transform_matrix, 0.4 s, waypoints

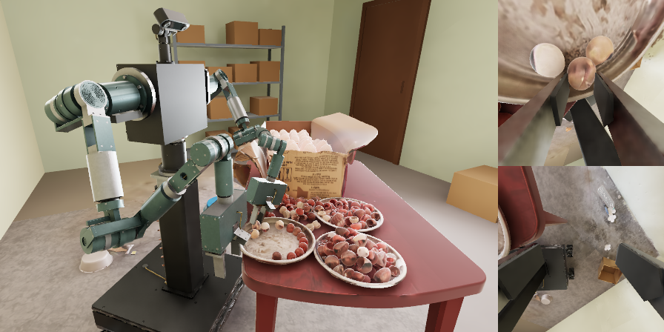R 438 -429 138, 4 -4 -100, -1 -100 4, 80. L 395 -88 47, -23 -26 -94, -46 -82 35, 26. Camera 672 -925 578, -32 88 -34, 94 34 0
right matrix: 0.999 -0.012 0.039 0.438 -0.010 -0.999 -0.036 -0.429 0.040 0.036 -0.999 0.138; gripper: 0.080
left matrix: 0.856 -0.461 -0.234 0.395 -0.513 -0.817 -0.264 -0.088 -0.069 0.346 -0.936 0.047; gripper: 0.026

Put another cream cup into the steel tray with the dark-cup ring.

right matrix: 0.999 -0.014 0.039 0.438 -0.012 -0.999 -0.036 -0.429 0.040 0.035 -0.999 0.139; gripper: 0.042
left matrix: 0.855 -0.467 -0.227 0.395 -0.515 -0.817 -0.260 -0.088 -0.064 0.339 -0.938 0.048; gripper: 0.040
